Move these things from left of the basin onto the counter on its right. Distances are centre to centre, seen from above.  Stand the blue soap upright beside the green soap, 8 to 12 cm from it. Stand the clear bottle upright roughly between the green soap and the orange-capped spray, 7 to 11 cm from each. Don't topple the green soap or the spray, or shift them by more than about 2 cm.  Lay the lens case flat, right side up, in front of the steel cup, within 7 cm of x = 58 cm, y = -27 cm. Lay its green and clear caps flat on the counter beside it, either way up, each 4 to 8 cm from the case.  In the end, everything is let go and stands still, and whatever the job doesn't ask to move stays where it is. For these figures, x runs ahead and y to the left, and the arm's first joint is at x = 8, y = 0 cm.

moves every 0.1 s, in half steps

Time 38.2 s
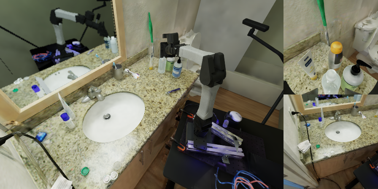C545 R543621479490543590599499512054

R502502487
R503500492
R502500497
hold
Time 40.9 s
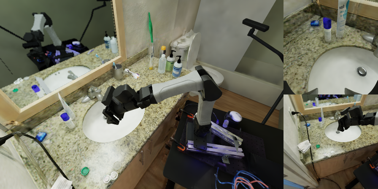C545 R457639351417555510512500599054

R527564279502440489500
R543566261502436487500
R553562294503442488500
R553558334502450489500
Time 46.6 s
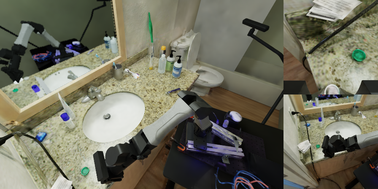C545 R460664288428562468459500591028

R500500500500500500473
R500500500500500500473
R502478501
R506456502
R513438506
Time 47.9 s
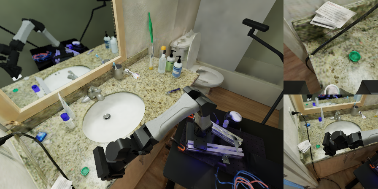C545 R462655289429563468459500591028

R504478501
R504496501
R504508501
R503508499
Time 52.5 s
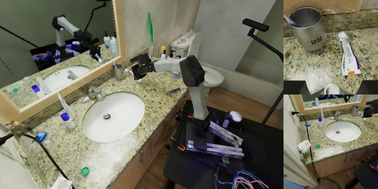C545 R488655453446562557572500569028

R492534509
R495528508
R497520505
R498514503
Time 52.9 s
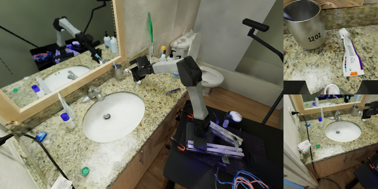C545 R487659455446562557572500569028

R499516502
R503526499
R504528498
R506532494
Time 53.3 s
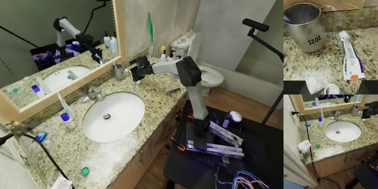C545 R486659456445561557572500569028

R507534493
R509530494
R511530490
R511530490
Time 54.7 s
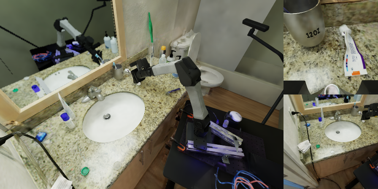C545 R486663455446562557572500569038

R500500500500500500519
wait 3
R505476496
R510452492
R519434481502500501507
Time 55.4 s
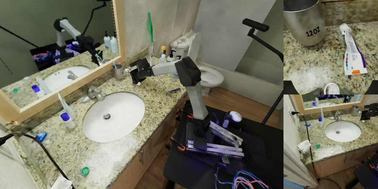C545 R487664454447564556572500569049

R527414472503500502507
R519418481506500506500
R508426491507500507500
R504444498507500507500
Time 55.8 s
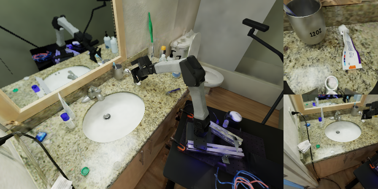C545 R490658451447564555572500569054

R505458496505500503500
R505460496
R504458498505500503500
R501460498506500506500
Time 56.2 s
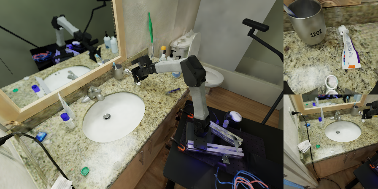C545 R490656451446563556572500569054

R500468500504500505500
R500486500
hold
R500506500
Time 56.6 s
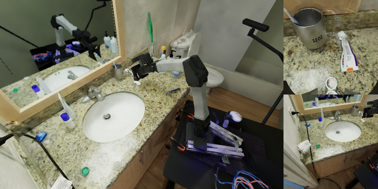C545 R490652451445561557572500569054

R500506500
R500506500
R500506500
R500506500
R500504500
R500504500
R500504500
R500504500
R493504493500498500500
R474504466500492500500
R447502427500482500500
R418500380500470500500
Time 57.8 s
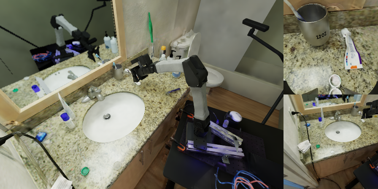C545 R488655446444563553569500572054

R392488332502458501500
R386474297504452505500
R394464271506446506500
R409464250505442508500
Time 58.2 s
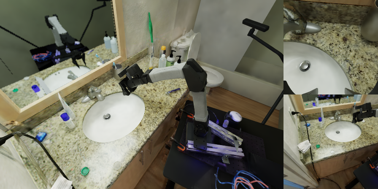C545 R470655411432565535546500589054

R430468233505440508500
R457474221503438507500
R484478220501438506500
R511480230501440506500
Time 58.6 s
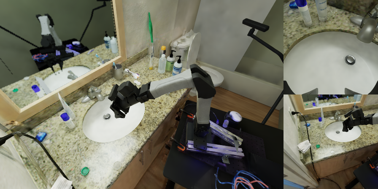C545 R463654364424565507510500600054

R533480247500442507500
R552482269500446507500
R564484296500450507500
R568484325500456507500
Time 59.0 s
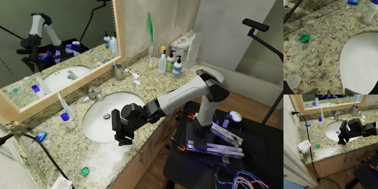C545 R472654325425564482477500597054

R564486361498464506500
R554486399498472506500
R535486435498482506500
R517486466498492506500
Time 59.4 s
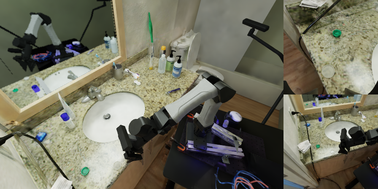C545 R480654309429564471462500593054

R505484484498496506500
R501486491498498506500
R501484491498500506500
R501484491498498506500
R500484493498500506500
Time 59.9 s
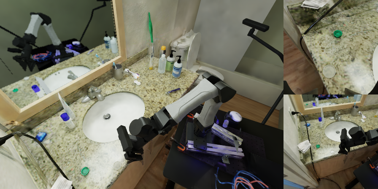C545 R480653308428563470462500592054

R502488494
R503494495
hold
hold
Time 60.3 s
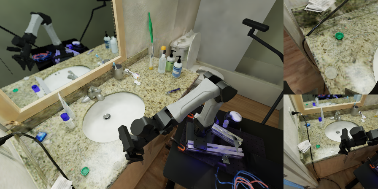C545 R481652307428562469461500592054

hold
hold
R478516493
R462528485
R464532486
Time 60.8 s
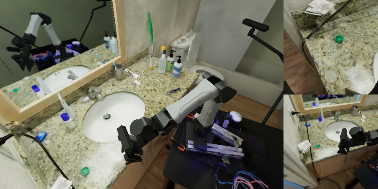C545 R479653306427561469461500592054

R462542485
R459528483
R454520479
R459520483
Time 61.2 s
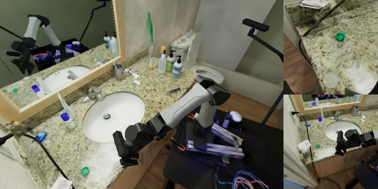C545 R475658305428562469461500592054

R464520486
R468518487
R470516488
R470516488
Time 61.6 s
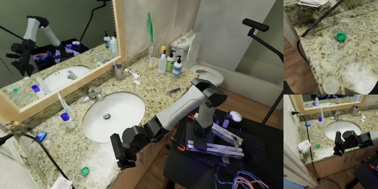C545 R473661304428562469461500592054

R473512490
R475514491
R475514491
R475512491
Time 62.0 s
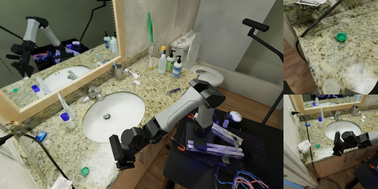C545 R472662303428562469461500592054

R479510491
R481506492
R479504491
R479504491
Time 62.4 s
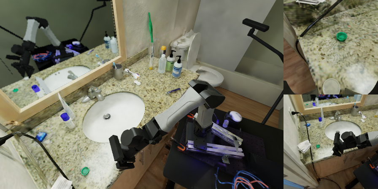C545 R471663303428562469461500592054

R481504492
R487506494
R494506498
R496502499
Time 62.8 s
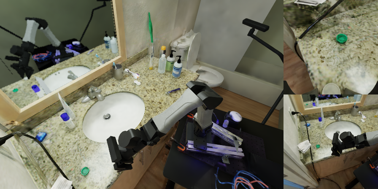C545 R469663302428562470461500592054

hold
hold
hold
hold
hold
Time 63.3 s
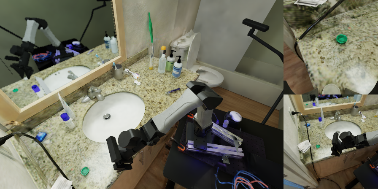C545 R469663302427562470461500592054

R500502500500500500460
R500500500500500500460
R500500500500500500461
R500500500500500500469
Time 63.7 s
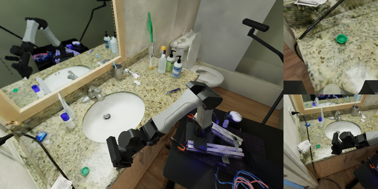C545 R469663302427562470461500592032

R500500500500500500469
R500500500500500500469
R502478501
R505456503
R513438506
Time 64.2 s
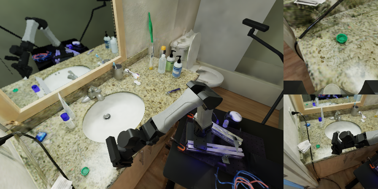C545 R469663302429563470461500592032

R519422508
R513422506497500508490
R503430502495500511490
R502450501496500509490
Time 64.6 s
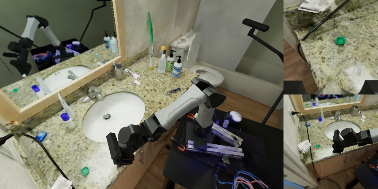C545 R471657303429564470461500592032

R506466502497500505490
R506470502
R506470502
R503472502
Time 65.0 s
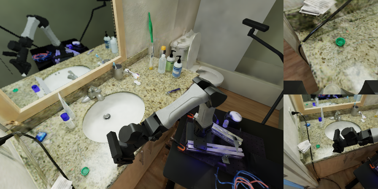C545 R471655303428563470461500592032

R503480502
R503494502
R503504499
R503506499
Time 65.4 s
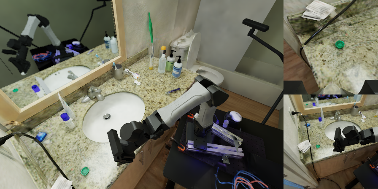C545 R471652303427561469461500592032

R502506501
R502506501
R502506501
R503506499
R503506499
R502504501
R502506501
R495504511501502498490
R479506544501510498490
R458504587501522498490
R433504647500536500490
R419502695502546501490
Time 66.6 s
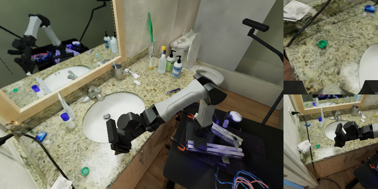C545 R466652319424561480474500597032

R420504734502554501490
R433512764501560498490
R460518789501564496490
R489518803501564496490
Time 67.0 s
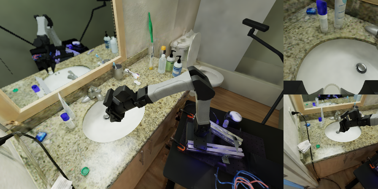C545 R457651365421561509511500599032

R520518804499564497490
R546516792501562498490
R569518769499558497490
R582520734499550497490
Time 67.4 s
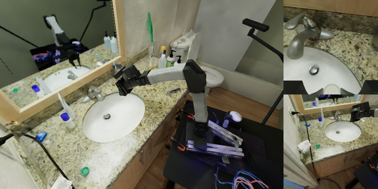C545 R467651415430561538547500588032

R582520694499542497490
R569520647499532497490
R543520592499520497490
R516518546499508497490
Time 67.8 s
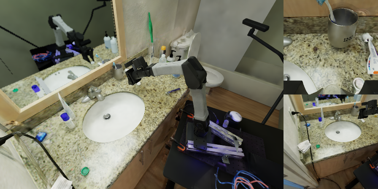C545 R479652438438561550563500577032

R500518519
R493518510
R492518509
R492518509
R490518508
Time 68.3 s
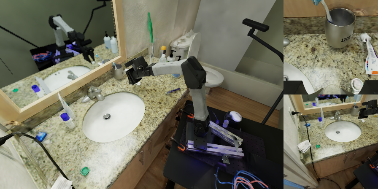C545 R479653439439561551564500577032

R494516506
R498510503
hold
R499496502
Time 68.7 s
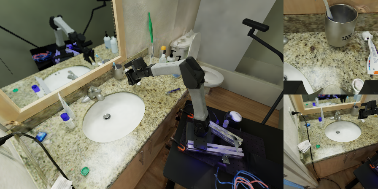C545 R478654439439562550564500577032

hold
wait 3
R495514504
R493526507
R492534509
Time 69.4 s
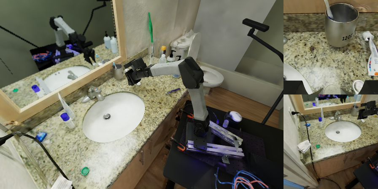C545 R478656440439562550563500577032

R493526507
R495520504
R497516505
R498520503
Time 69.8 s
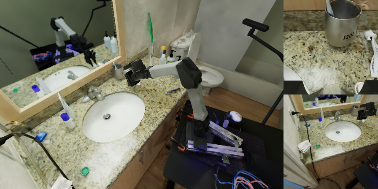C545 R477659441439561550563500577032

R502526501
R504526498
R505528496
R508532495
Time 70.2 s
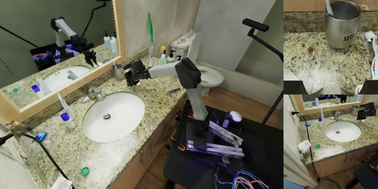C545 R476659442438560551563500577032

R509532494
R510532492496500495490
R513532492496500495490
R513530492496500495490
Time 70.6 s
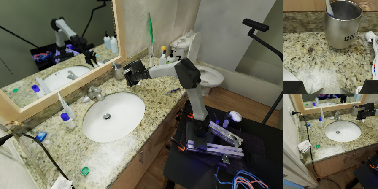C545 R475660442438560551563499577032

R513528492496500495490
R513528492495500497490
R510524492
R505516496
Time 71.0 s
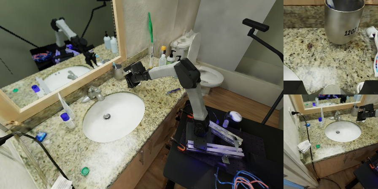C545 R477663441439562550563499578032

R503506499
hold
hold
R502502501500502500517
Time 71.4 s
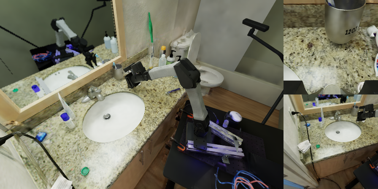C545 R476663441439562550563500578032

R502500501500502500517
R503502499500502500516
hold
hold
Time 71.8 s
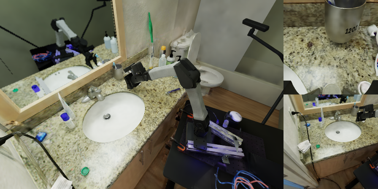C545 R477664441439562550563500578048

hold
R506474499
R510450495
R520432484500500500506
R530414476502500501506
R518416488507500507500
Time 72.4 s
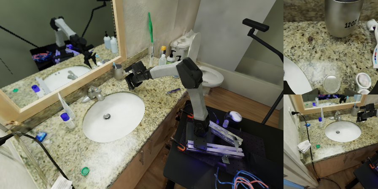C545 R480661438442566547563500578054

R507424497508500510500
R503446499507500507500
R503462499504500505500
R503462499504500505500
R503462499504500505500
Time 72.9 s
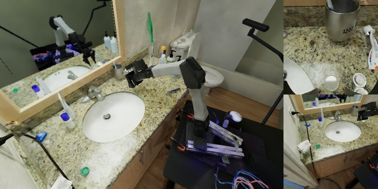C545 R481657437440564548563500578054

R503464499504500505500
R500470500504500505500
R500484500
hold
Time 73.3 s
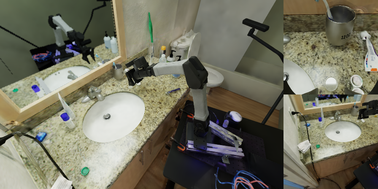C545 R481652437439561550563500578054

R500504500
R500506500
R500504500
R500504500
R500504500
R500504500
R500504500
R500504500
R500504500
R489504491500498500500
R466504464501490498500
R429502423499478497500
R390500371500466500500
R355496323502454501500
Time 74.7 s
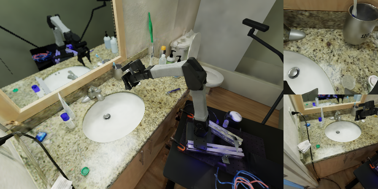C545 R472653424434563542553500585054

R341492287502446504500
R348498253502442501500
R368502223500438500500
R414504313500460500500
